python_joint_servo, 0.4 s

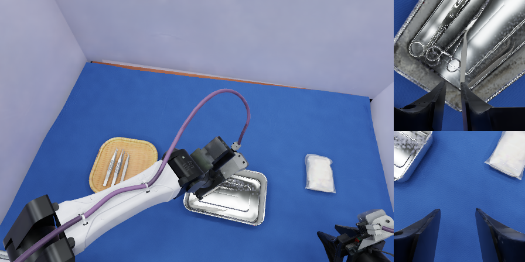R joints -30 48 33 -35 -46 -39, 237 -316 142, 74 40 -54, 47 -88 0, 44. L joints -44 114 88 -43 1 7, 311 7 78, 24 -27 -93, -78 -63 -2, 19. Camera 143 -1 749, 45 7 -89, 17 -99 0
right.servo_j([-0.520, 0.831, 0.584, -0.606, -0.800, -0.685])
right.gripper.move(0.044)
left.servo_j([-0.765, 1.984, 1.541, -0.751, 0.025, 0.130])
left.gripper.move(0.019)

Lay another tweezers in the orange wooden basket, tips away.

right.gripper.move(0.043)
left.servo_j([-0.786, 2.006, 1.526, -0.670, 0.059, 0.133])
left.gripper.move(0.018)
